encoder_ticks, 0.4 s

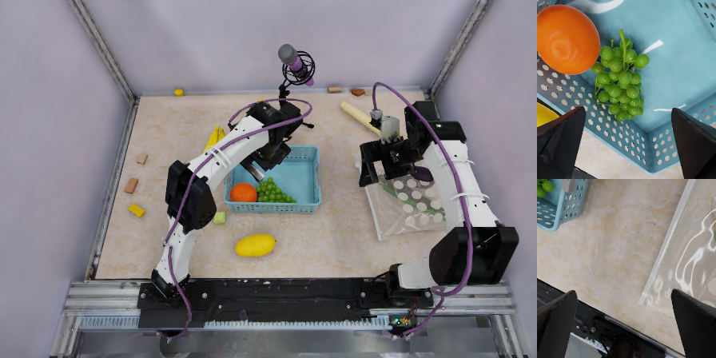R joints 0 81 78 -69 -22 -16, 271 -252 188, 27 39 -88, 37 -89 -28, 86. L joints -42 123 122 -87 -19 -89, 329 42 142, 22 22 -95, 74 -68 1, 80. Camera -159 13 964, 48 3 -87, 0 -100 -3
2043,2972,2931,1266,1797,1862,86,1569,3449,3431,1064,1835,1032,80

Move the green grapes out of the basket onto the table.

2043,2972,2931,1266,1797,1862,87,1560,3459,3425,1010,1841,1030,80
